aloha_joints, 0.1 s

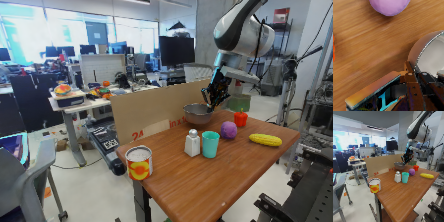R joints -23 41 15 -102 8 146 1, 670 -70 66, 11 23 -97, 32 91 26, 4. Camera 266 426 293, 77 -54 -34, -57 -82 -1
[-0.399, 0.718, 0.255, -1.787, 0.134, 2.547, 0.017, 0.04]

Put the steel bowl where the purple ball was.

[-0.401, 0.703, 0.259, -1.796, 0.142, 2.520, 0.028, 0.00]
